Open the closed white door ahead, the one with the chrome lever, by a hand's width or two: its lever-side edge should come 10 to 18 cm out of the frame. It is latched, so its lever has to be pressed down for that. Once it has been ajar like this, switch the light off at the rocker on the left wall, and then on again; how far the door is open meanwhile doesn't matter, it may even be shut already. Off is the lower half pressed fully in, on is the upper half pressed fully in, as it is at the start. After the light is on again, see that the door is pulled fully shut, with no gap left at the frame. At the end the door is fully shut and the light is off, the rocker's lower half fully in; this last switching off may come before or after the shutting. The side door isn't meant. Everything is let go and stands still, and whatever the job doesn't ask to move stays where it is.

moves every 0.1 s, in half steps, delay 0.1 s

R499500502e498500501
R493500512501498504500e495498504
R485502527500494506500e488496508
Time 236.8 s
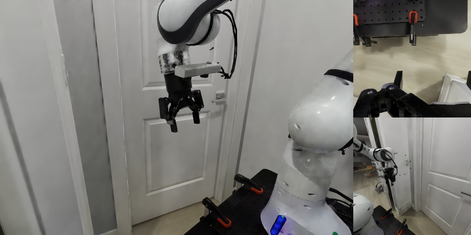C520 R510559382521596483423506436088e592453335

R474502549501490512500e479494514
R464504572502484516500e469492523
R455504593503480520500e461492531
R450502613504476522500e453490542
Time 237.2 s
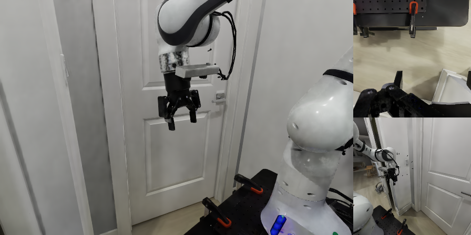C520 R507559388516598485426502433088e590452336

R449502632506472523500e448490552
R450504651509470525500e444490559
R453504668513466525500e442492568
R460506685517464524500e440496575
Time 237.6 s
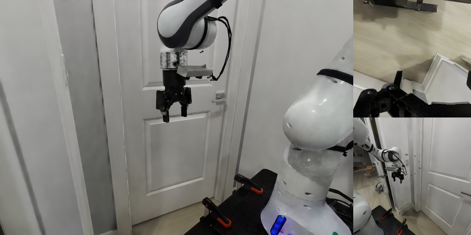C520 R501560406505599490435496424088e585451341

R470506699523462523500e442498582
R481506712527460522500e446502590
R494506721530460519500e449506595
R511506731533458516500e453510600
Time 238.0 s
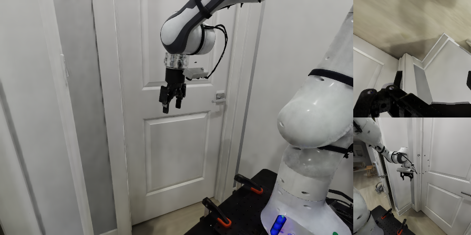C520 R498561434492600502450498413088e578451351

R528506737538458510500e458514605
R545508739541458505500e465520607
R563508738544458500500e471524607
R578508734545460496500e478528608
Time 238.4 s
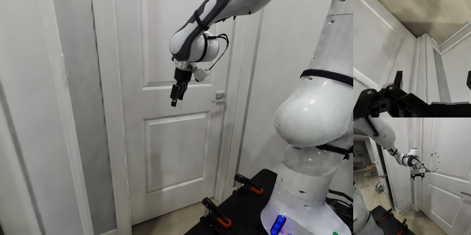C520 R504562468484597519467512406088e573452364

R596506729547460489500e488532607
R610506719548462485500e496536607
R618504704547464481500e503538603
R624504688544466480500e510542599
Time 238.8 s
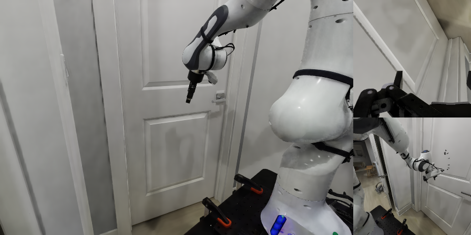C520 R521564500483591538485535408088e572456378

R629502674543468476500e515542591
R635502658542470472500e517544586
R635502644539472469500e520544580
R630500626535476468500e522542573
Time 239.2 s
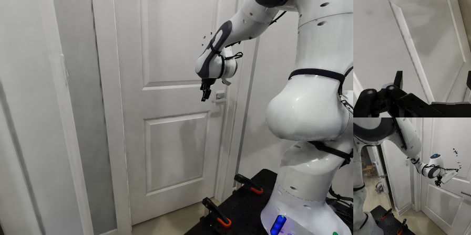C520 R543565523487583554503554416088e574461390

R621500610531478469500e524542566
R611498596529480471500e524538558
R597496581526482474500e521534548
R581494567521486478500e517530541
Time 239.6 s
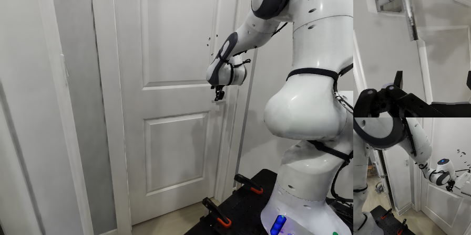C520 R562566537493576564520564426088e578466398

R560494552516490483500e513524532
R538490541513492488500e506518523
R519490530510494491500e502512516
R506488523507496496500
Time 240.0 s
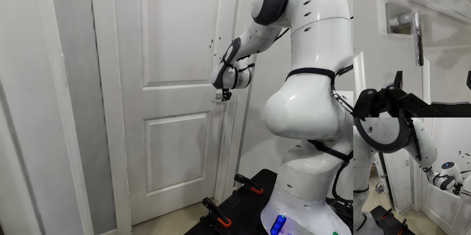C520 R572567543496573569529567431088e580469402

R503488518505498496500
R502488516505498496500
R502490516505498496500
R502490516
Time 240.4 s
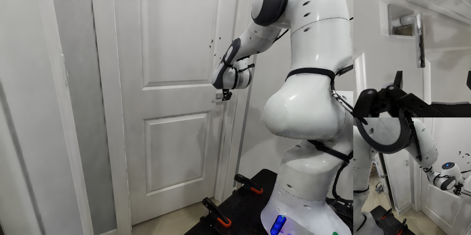C520 R572567543496572569529567432088e580470403

R502492514
R501496510
R499498504
hold
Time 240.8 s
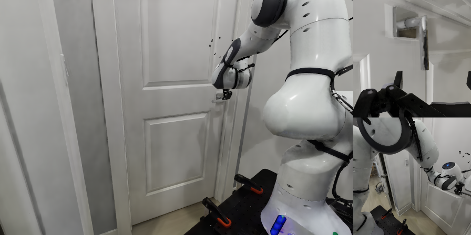C520 R573565545496571570531568433088e580470403

hold
hold
hold
hold
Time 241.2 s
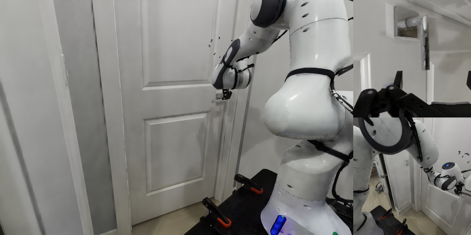C520 R572566545496571571531568434088e580470404

R495520520500500500465
R491540542500500500465
R487554558501500502468
R487564568499500502479
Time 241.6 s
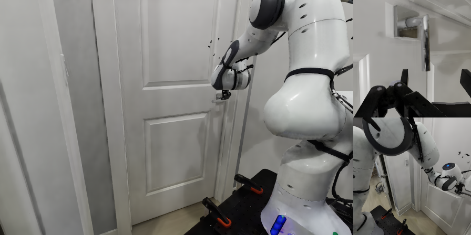C520 R572568547496571571531568434069e580472406

R490560569501500502489
R491552565
R491542556
R492532548
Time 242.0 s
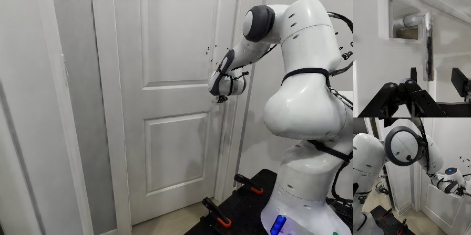C520 R570577555496571570532568434053e579481414

R494524539
R498518532
R499516525
R500516523
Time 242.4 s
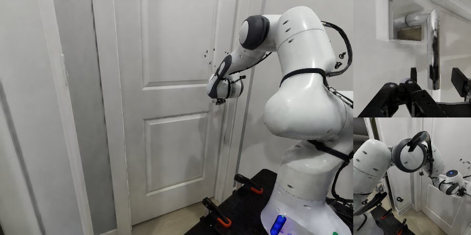C520 R569580560496570571532568434053e579486418

R499516521
R499516519
R500514516
R501510512
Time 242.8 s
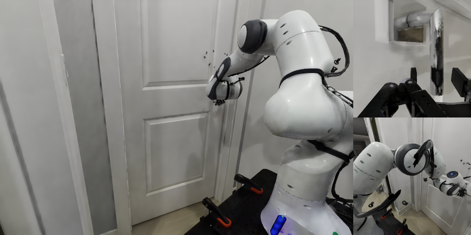C520 R569582563496570572532569435053e578489420

R502506508
R504504505496502501460
R502502501494502502460
R502502501494502502460
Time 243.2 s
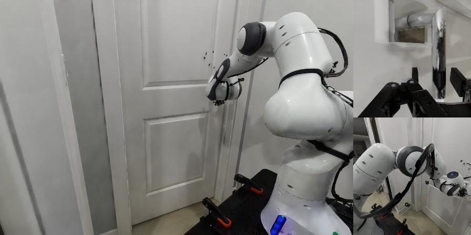C520 R569583564496570572532569435044e578490420

R502502499497502503461
R502502499499502502471
R499494502503502503481
R499494502503502503481
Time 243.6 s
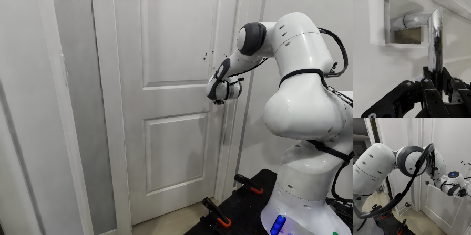C520 R570584563496572570532567433020e578490421

R499494502503502503481
R499494502
R499494502
R499494502
R499494502
R499494502
R499494502
R499494502
R499494502
R499494502
R499494502
R499494502
R499494502
R501514502502490491490
R503534503502478479490
R510550506504466468490
R515564508503458460490
R522570511505454457490
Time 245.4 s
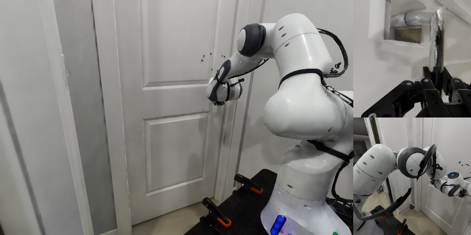C520 R570586564496571570542565437020e579492421

R527572515504454455490
R518558535503462464490
R508546554501472475490
R489526567500488492490
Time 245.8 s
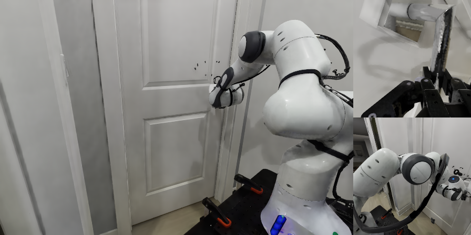C520 R571592566495570571563557448020e582498424

R476510573499500504490
R480508557497504505490
R475496559497510513490
R468490558497516519490
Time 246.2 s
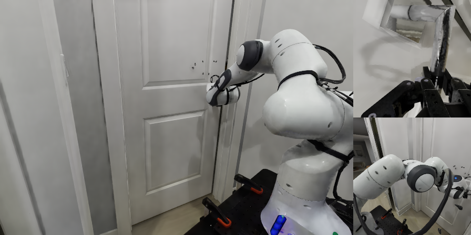C520 R567591575493569572563559450020e582505428

R474492549498516517490
R474492551498514517490
R476496548499512513490
R477498546499510513490
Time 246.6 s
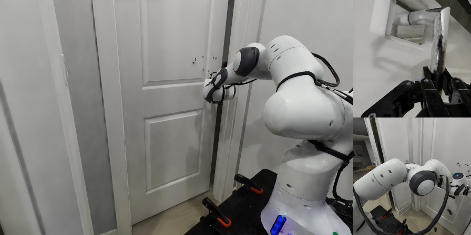C520 R563587582492568573554565446020e580511429

R478498541499510511490
R482502532498506509490
R485504529498506507490
R486506525497504505490
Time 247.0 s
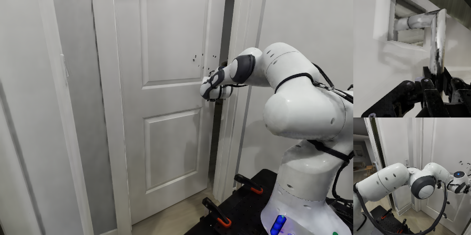C520 R561585588491567574548567444019e578518431

R487506522499504504490
R487504522499504504490
R487502520500504506490
R487500520500504506490
